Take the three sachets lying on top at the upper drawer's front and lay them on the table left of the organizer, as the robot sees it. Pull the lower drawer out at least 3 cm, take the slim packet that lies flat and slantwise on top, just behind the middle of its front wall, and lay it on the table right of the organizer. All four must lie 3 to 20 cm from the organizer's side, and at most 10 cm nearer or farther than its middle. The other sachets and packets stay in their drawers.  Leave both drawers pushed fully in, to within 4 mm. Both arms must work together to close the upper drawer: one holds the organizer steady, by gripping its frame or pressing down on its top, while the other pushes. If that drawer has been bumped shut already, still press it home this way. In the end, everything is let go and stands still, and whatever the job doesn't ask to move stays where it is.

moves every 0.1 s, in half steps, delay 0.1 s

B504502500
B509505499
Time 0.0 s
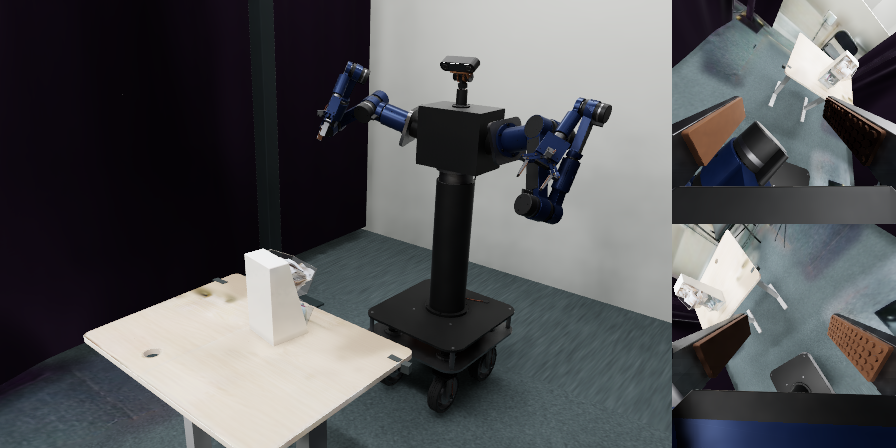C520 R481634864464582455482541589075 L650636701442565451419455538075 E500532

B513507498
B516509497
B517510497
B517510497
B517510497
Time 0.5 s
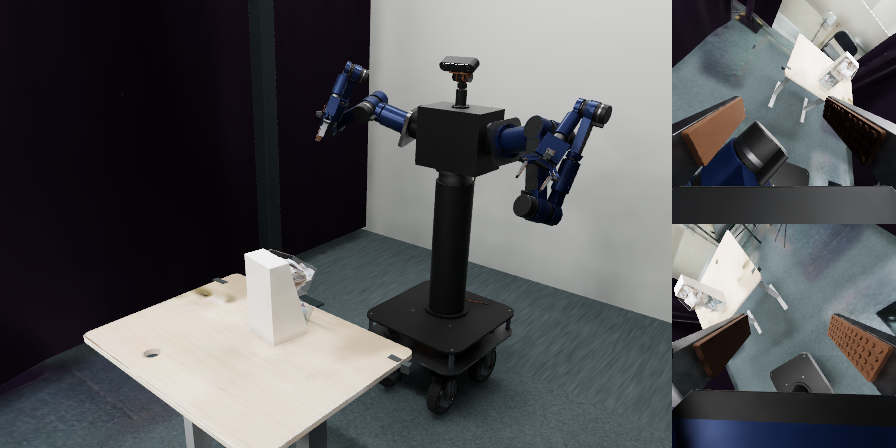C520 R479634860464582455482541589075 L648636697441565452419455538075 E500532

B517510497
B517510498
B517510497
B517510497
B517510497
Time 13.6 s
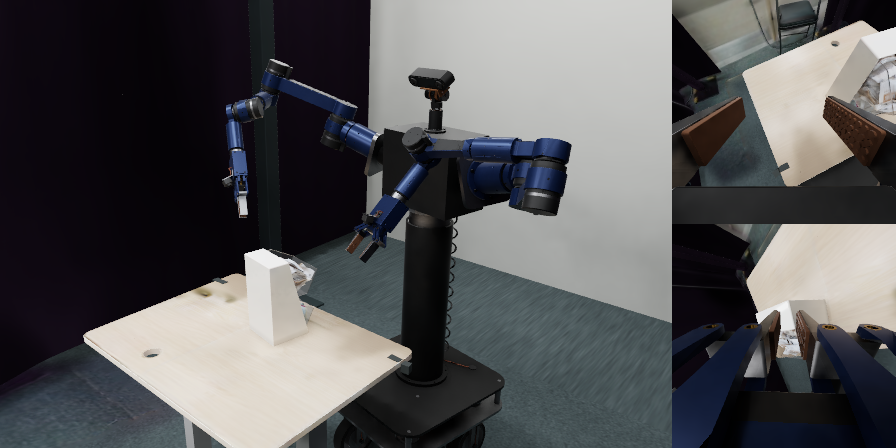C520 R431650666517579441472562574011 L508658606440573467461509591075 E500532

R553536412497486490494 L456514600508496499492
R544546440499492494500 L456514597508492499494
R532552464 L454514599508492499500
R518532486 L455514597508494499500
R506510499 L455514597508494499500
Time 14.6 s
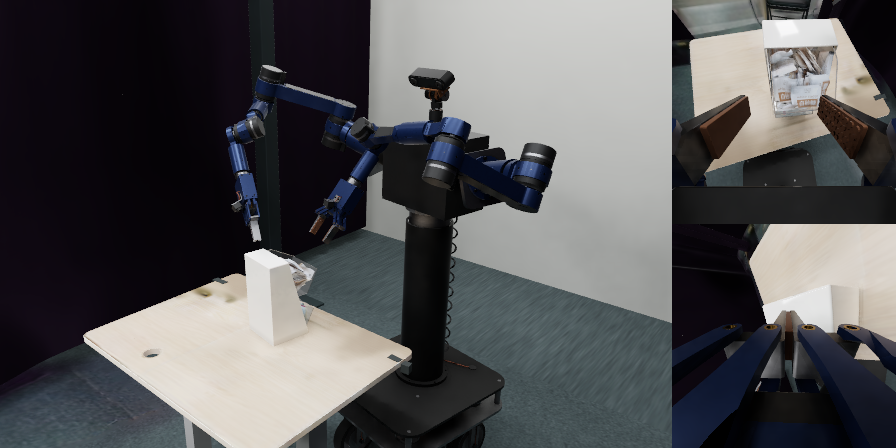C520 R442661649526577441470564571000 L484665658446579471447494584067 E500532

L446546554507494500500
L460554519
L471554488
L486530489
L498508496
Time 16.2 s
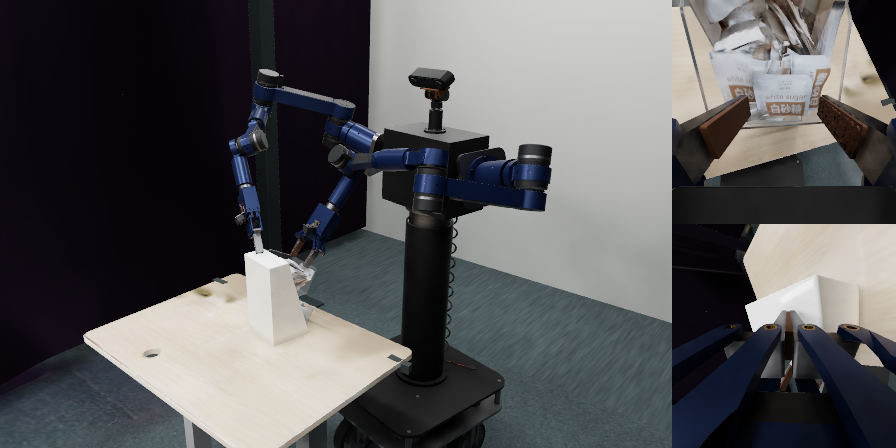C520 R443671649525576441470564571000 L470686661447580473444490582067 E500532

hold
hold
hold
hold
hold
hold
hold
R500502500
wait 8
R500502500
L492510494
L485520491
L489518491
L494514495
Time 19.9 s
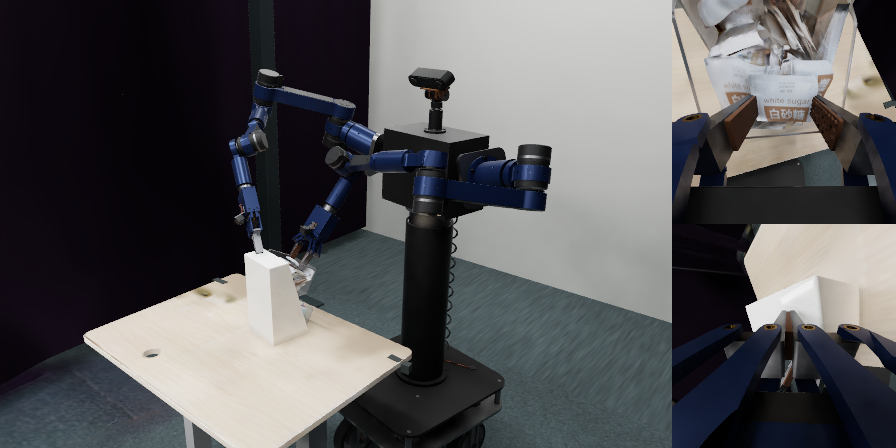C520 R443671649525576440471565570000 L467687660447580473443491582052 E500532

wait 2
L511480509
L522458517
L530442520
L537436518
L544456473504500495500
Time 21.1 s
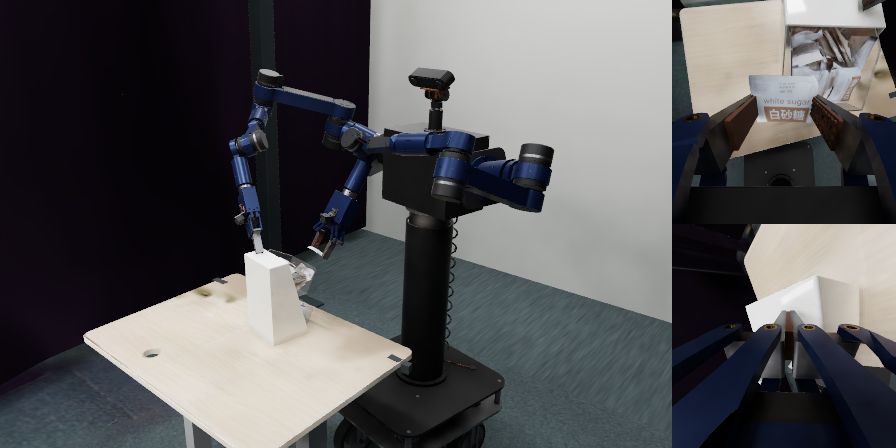C520 R443671649525576440471565570000 L487673644456587477443492582052 E500532

L535536406509496485500
L522556409509496482500
L504574425509498482500
L491588440511496483500
L486596449511496483500
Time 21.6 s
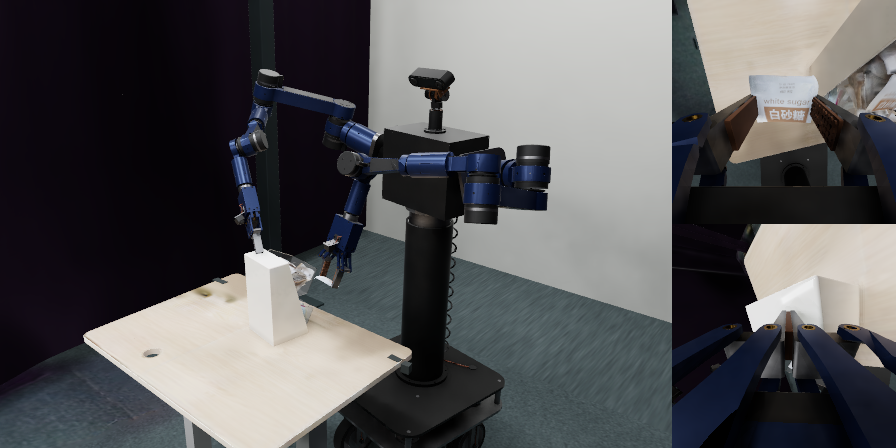C520 R443671649525576440471565570000 L492687622470594485441494581052 E500532

L483596454511498483500
L480598457511498483500
L480598457509498482500
L482598458509498482500
L482598458511498483500
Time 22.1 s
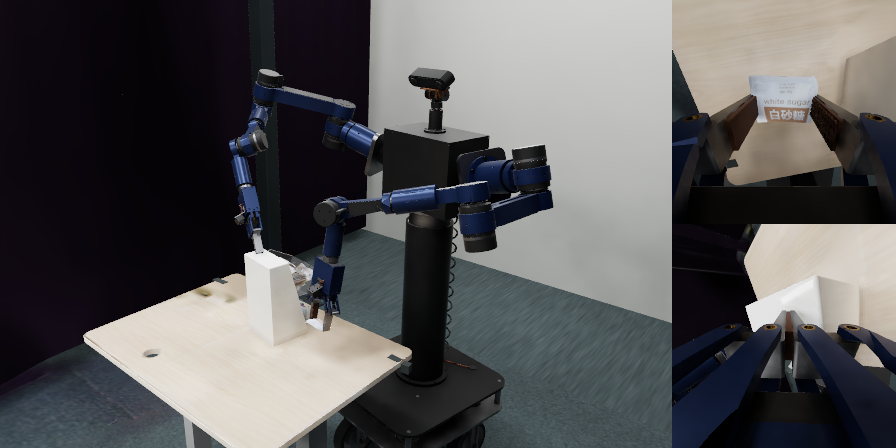C520 R443671649525576440471565570000 L487713608486599493440497580052 E500532

L486586469507498488500
L491574483503498492500
L496558495
L502544501
L502524504
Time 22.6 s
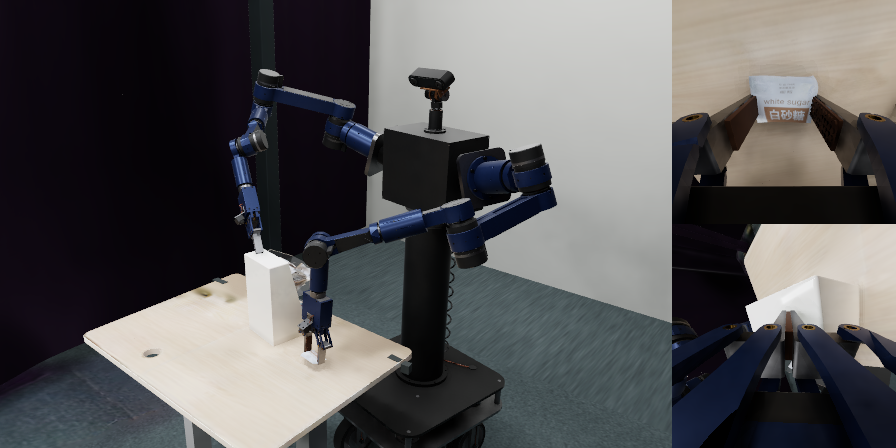C520 R443671649525576440471565570000 L484732602494600498439498579052 E500532

L502506501
hold
hold
L500498500500500500514
hold
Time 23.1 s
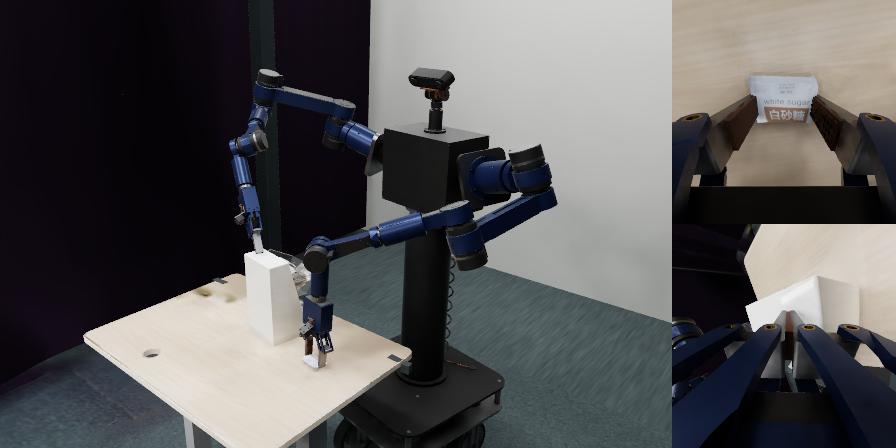C520 R443671649525576440471565570000 L485735603494600498439498579053 E500532

L500496500500500500514
L500494500500500500506
L500472500
L500448500
L501422508501486506500
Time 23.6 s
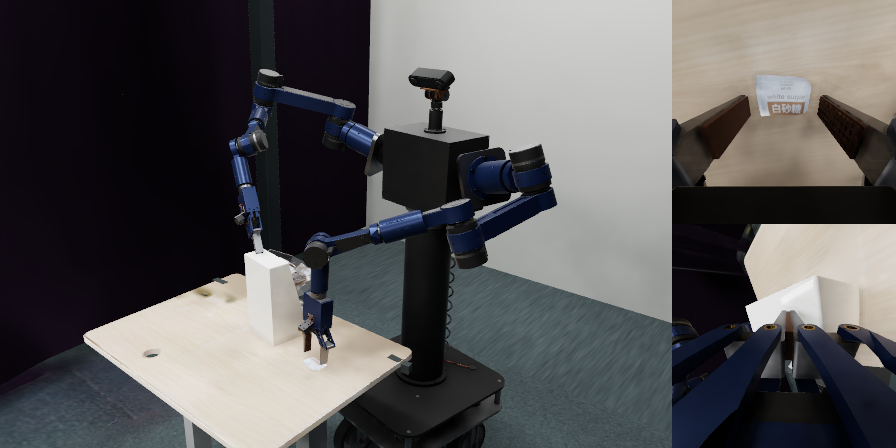C520 R443671649525576440471565570000 L485730603494600498439498579067 E500532

L505406519503474510500
L508410526503466515495
L510420533504458518495
L516424538504460518495
L512422534504458518500
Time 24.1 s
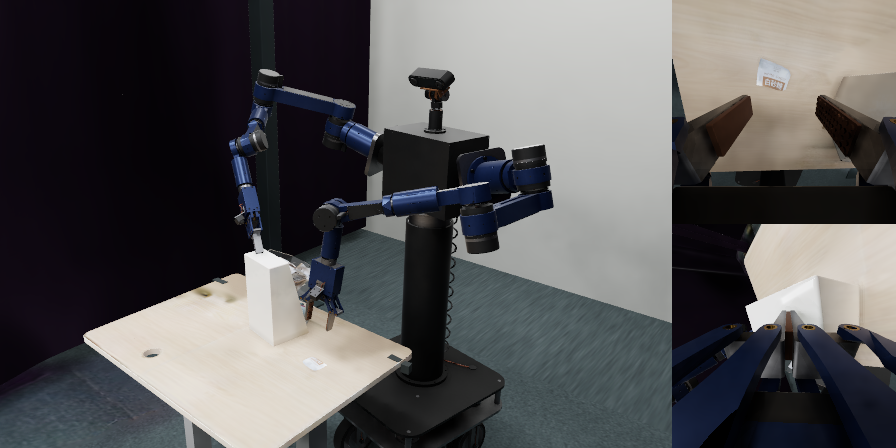C520 R443671649525576440471565570000 L487706612481598498416485552063 E500532

L513422535502458517493
L513424535502458517495
L512422537504458518494
L510422536503458520500
L506426542503460520495
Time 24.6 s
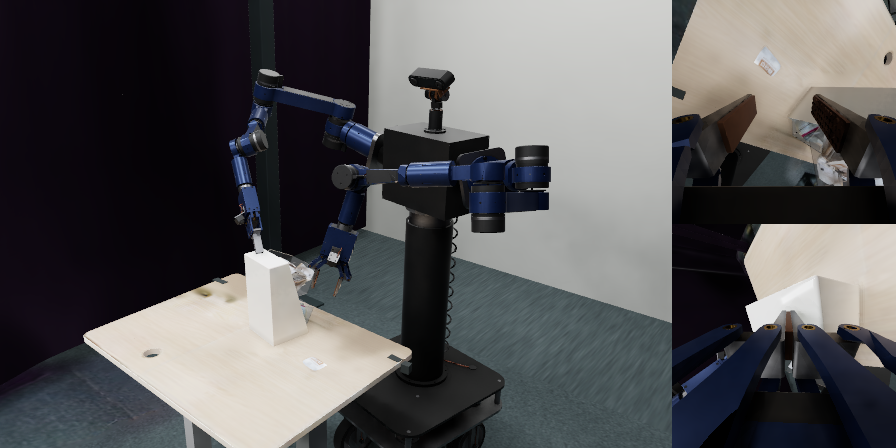C520 R443671649525576440471565570000 L490687621469595491406470516056 E500532

L500432546502460517493
R500500500 L487444553502458517493
L477454560503458520495
L464470570504460518500
L450482578502460517500
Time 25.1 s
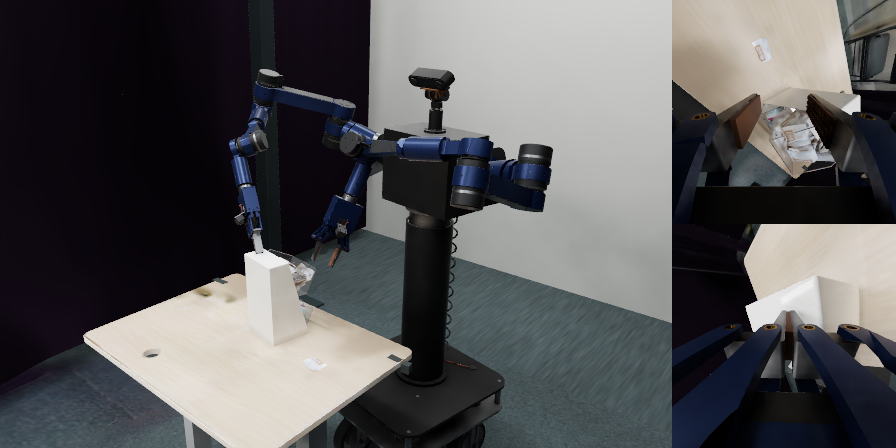C520 R443671649525576440471565570000 L487672634459589479414455475047 E500532

L444494580502460517500
L439504582502462517500
L455526552501476511500
L471546521499490504500
L479550501
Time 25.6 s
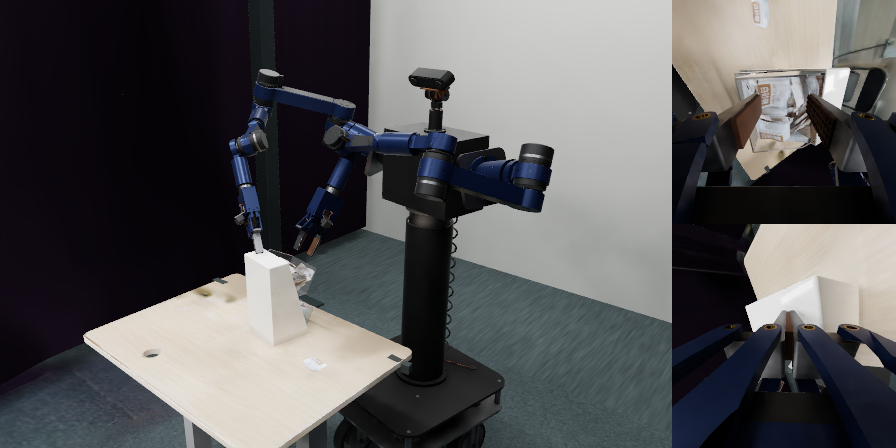C520 R443671649525576440471565570000 L474674650456583467433445450047 E500532

L488546493
L495526494
L500506500
hold
R500502500
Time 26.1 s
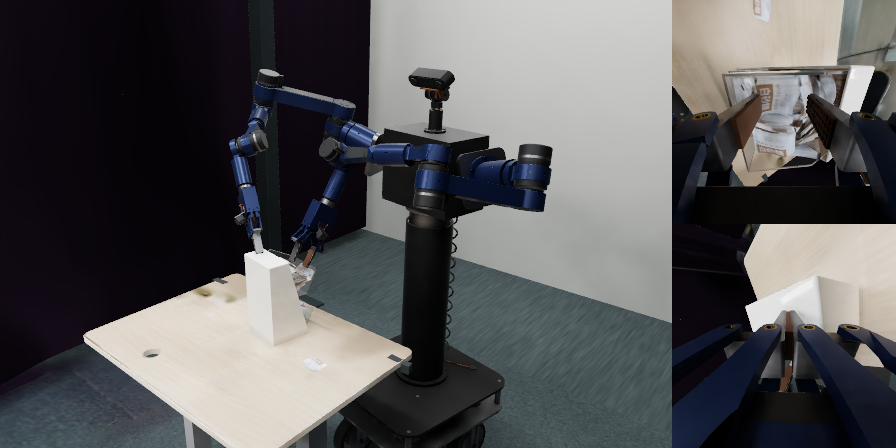C520 R443671649525576440471565570000 L471681649456583466434445449047 E500532

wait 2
L501512498
L501522498500496500500
L501522498
L500518497501498498500
L500514497
L498512499
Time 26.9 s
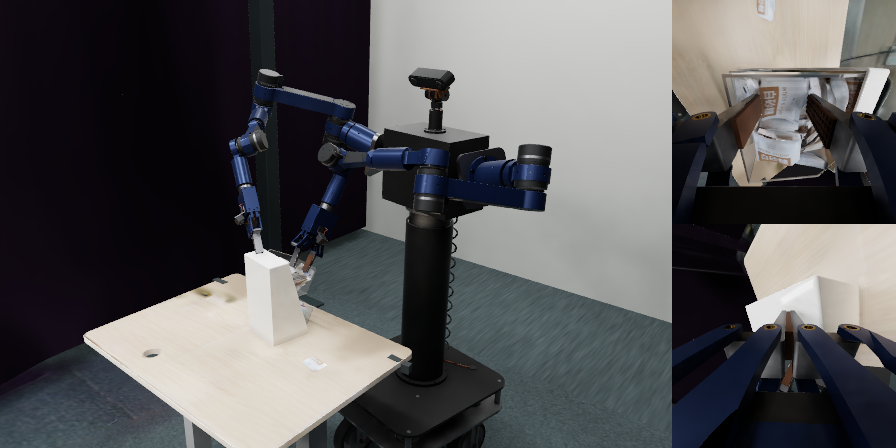C520 R443671649525576440471565570000 L471685649458584465435445447047 E500532

L498506499
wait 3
L500502500
L498506499
L497508498
L497508498
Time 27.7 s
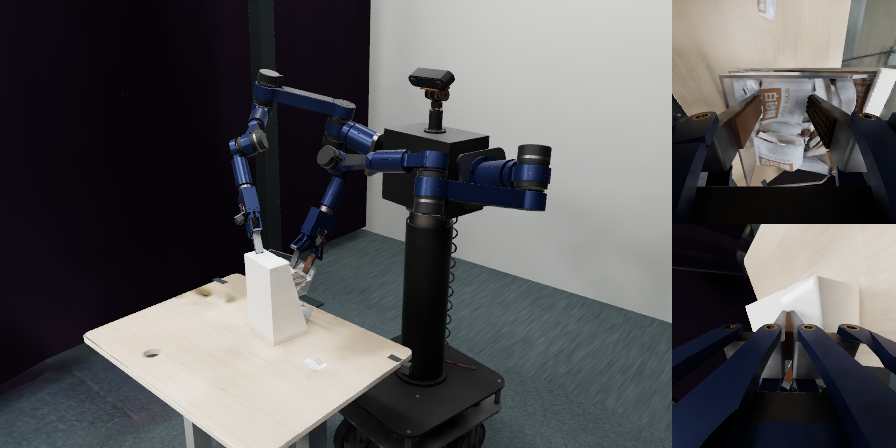C520 R443671649525576440471565570000 L470687648458584465435445447047 E500532

L497504498498500503500
L498502496496500505500
L500500500498500503488
L503498502499500502488
L502498501500500500493
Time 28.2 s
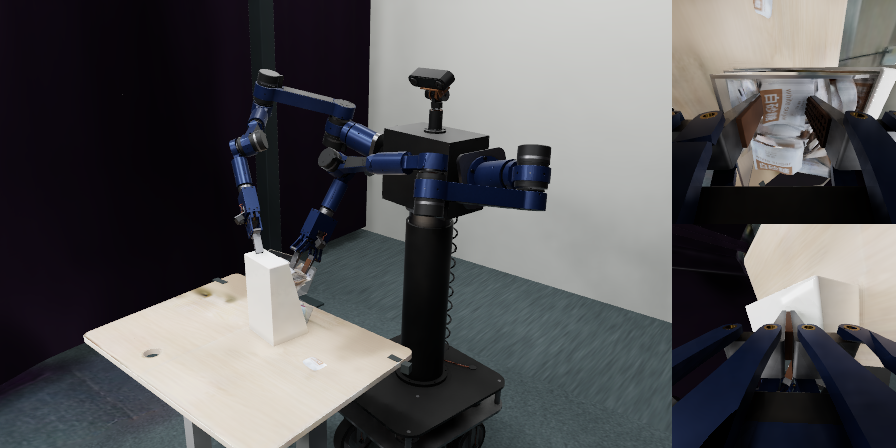C520 R443671649525576440471565570000 L470688648455582464437443448041 E500532

hold
L502496501
L502494504
L500492503500500500506
L502490504
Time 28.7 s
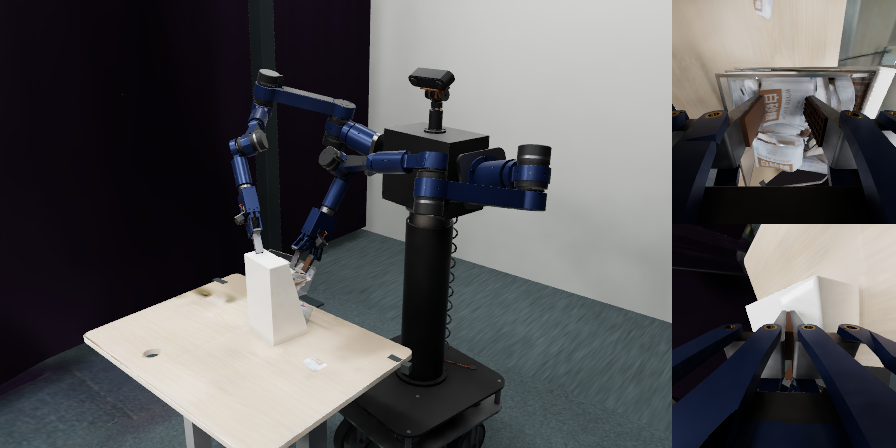C520 R443671649525576440471565570000 L470687649455582464437443448040 E500532

L502494501
hold
hold
hold
L508480509
L518458519
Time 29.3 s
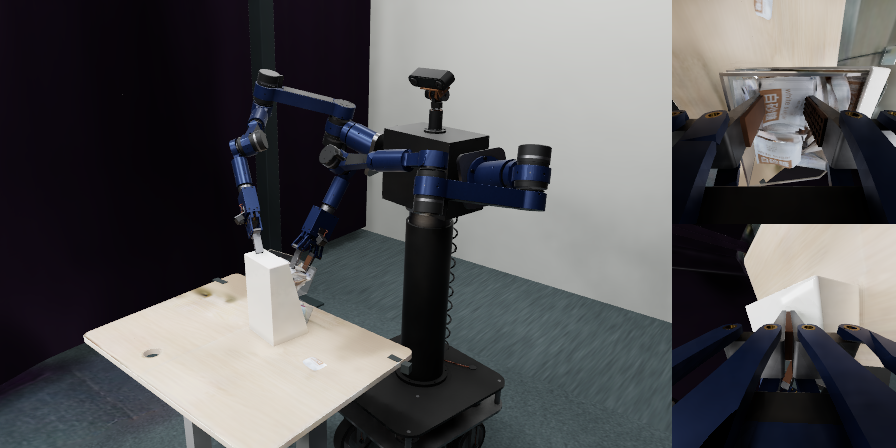C520 R443671649525576440471565570000 L471685649456582464437443448040 E500532

L525442524
L529436525
L544454486504500495500
L557474448509500489500
L561494423511500489500
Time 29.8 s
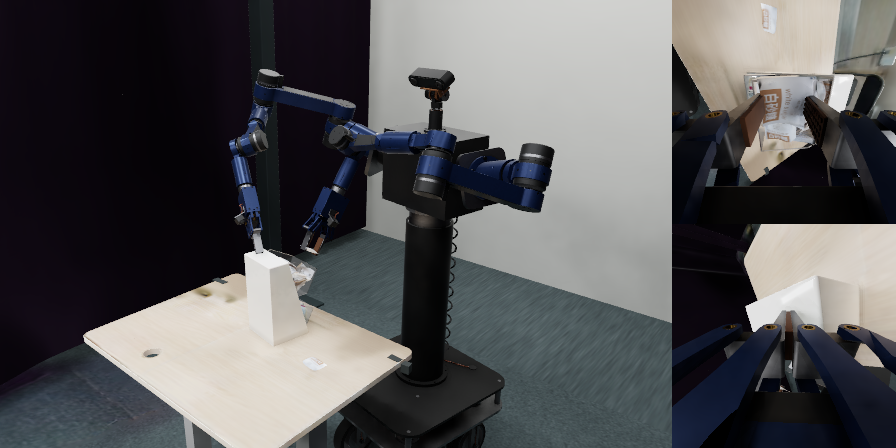C520 R443671649525576440471565570000 L481672651458584466435446447040 E500532

L558508411513498487500
L554528413513498483500
L550544418515498484500
L539568426516498482500
L526584439515498481500
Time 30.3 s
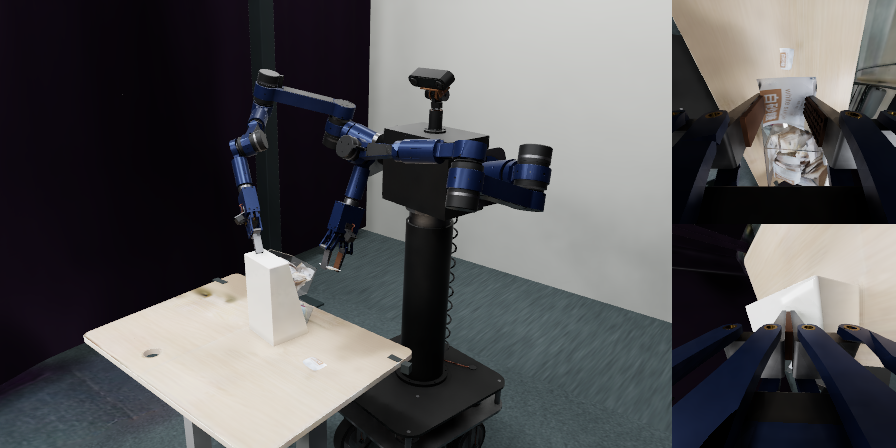C520 R443671649525576440471565570000 L495679629471593477428463442039 E500532

L518598453515498481500
L508604466515498484500
L509606469513498483500
L509604469513500483500
L509606472513500483500
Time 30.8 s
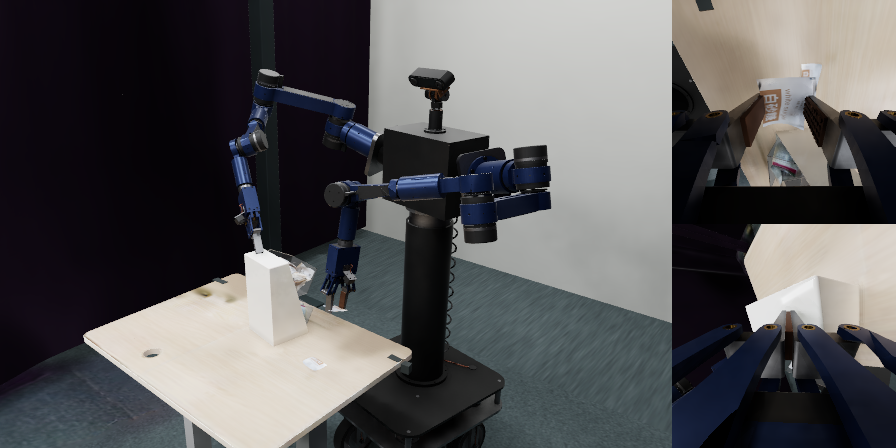C520 R443671649525576440471565570000 L498706618487599490423483438039 E500532

R499500502 L508604470513498483500
L509592479511498486500
L505576486507498490500
L505558496
L501544498
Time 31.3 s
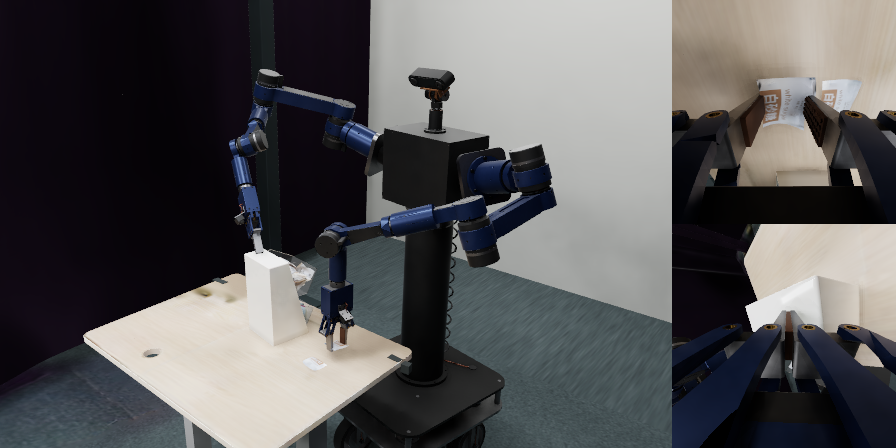C520 R443671649525576440471565570000 L500730612499600500423499436039 E500532

L502524501
L502506501
hold
hold
R502502501 L500500500500500500514
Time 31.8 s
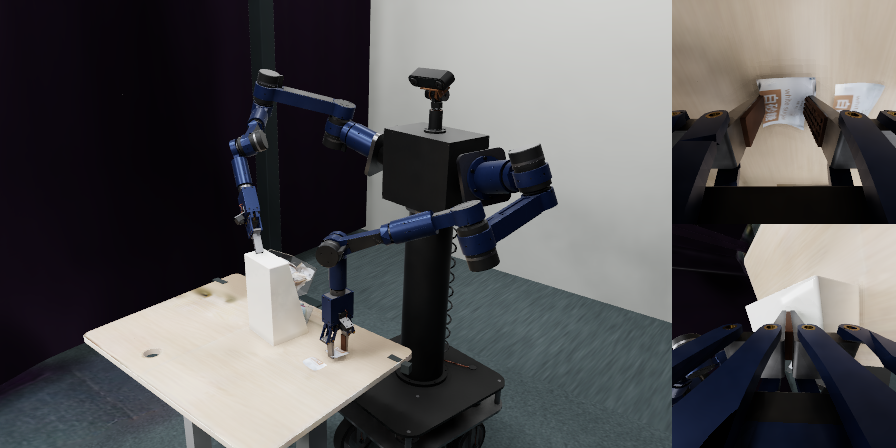C520 R443671649525576440471565570000 L500734612500600500423500436039 E500532

L500498500
L500494500500500500512
L500492500500500500505
L500462500
L500432500
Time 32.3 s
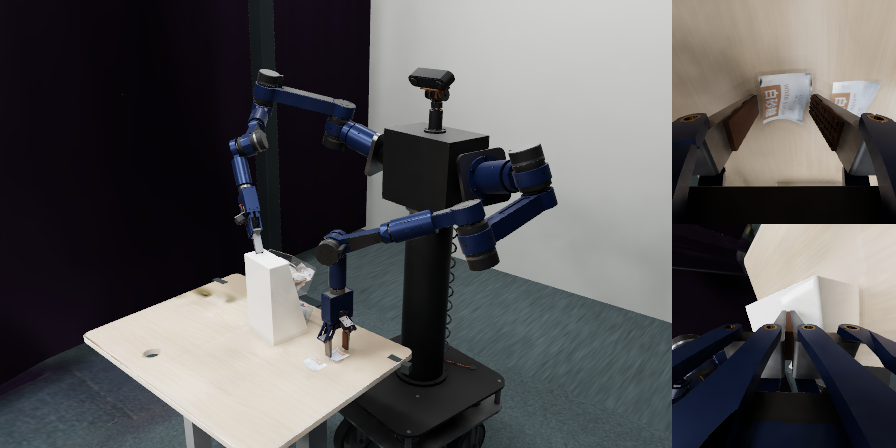C520 R443671649525576440471565570000 L500732612499600500423499437053 E500532

L493410510494500508500
L490396520489500514500
L488394526488502516500
L485394529487502517500
L487394533485502519495
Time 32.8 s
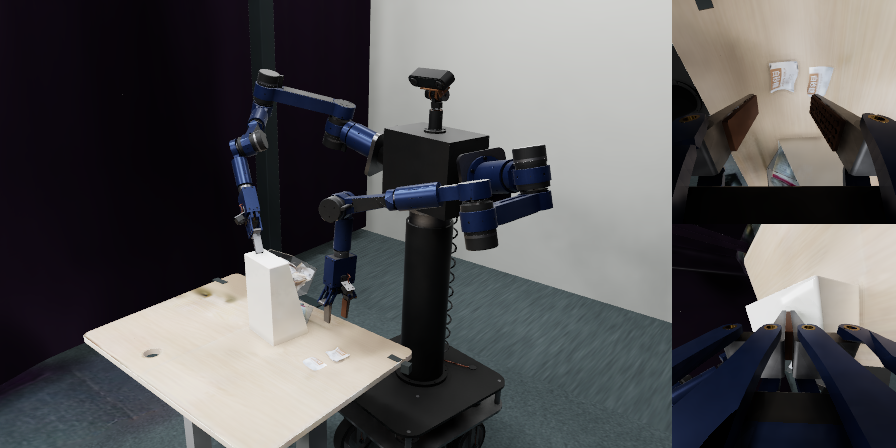C520 R443671649525576440471565570000 L498707618490599493424488437054 E500532

L487396533485500519495
L482396539484502518494
R500502500 L476396542484502518500
L465416559487502517500
L454432570487500517500
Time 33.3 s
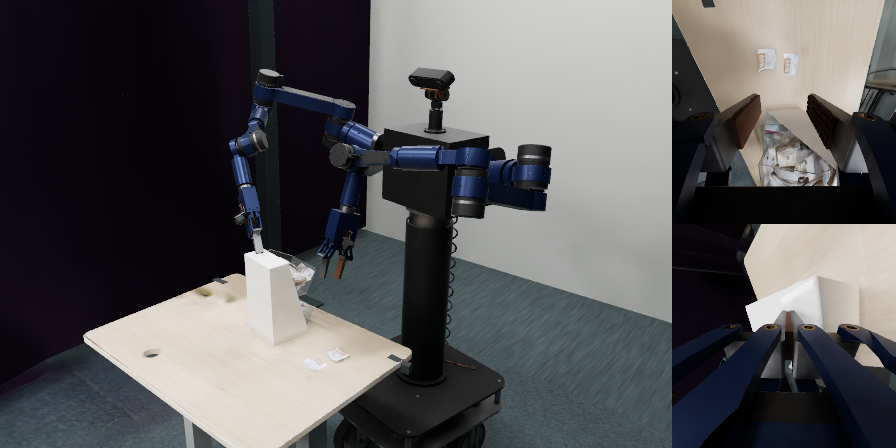C520 R443671649525576440471565570000 L493679628474594479428466440048 E500532

L445456581489500514500
L437476588491502511500
L435490591491502508500
L435496591493502510500
L437500592494502508500
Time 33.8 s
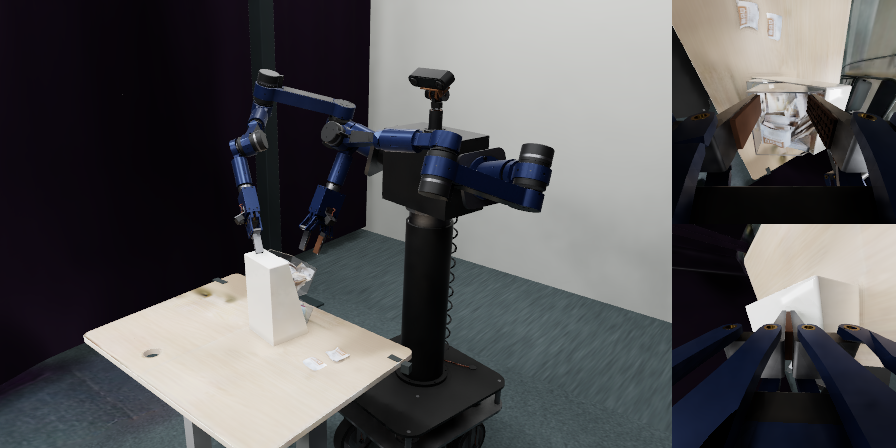C520 R443671649525576440471565570000 L477670650463588470432453444048 E500532

L436500590492500507500
L447520555495500506500
L464548530
L476552505
L488550493
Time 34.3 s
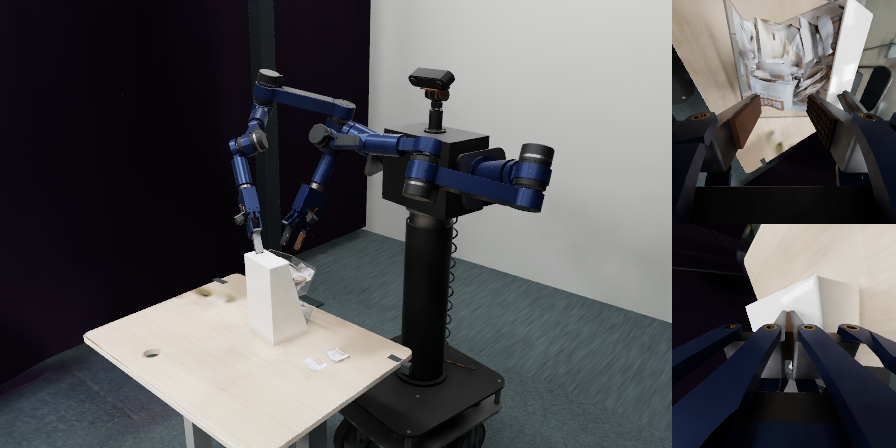C520 R443671649525576440471565570000 L463675664458585467435447446048 E500532

L495528494
L500506497
L500500500
hold
L499510502
L498520503
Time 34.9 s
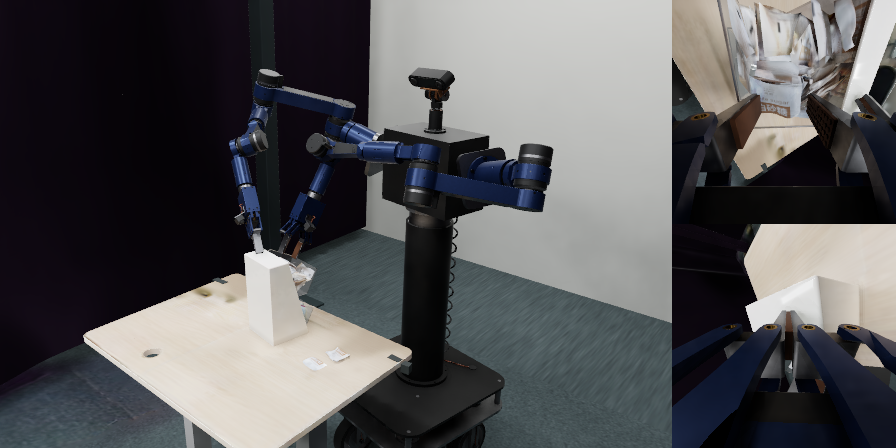C520 R443671649525576440471565570000 L462681663459585467434447446048 E500532

L497520500
L498518499
L498514499
L498510499
L498506499
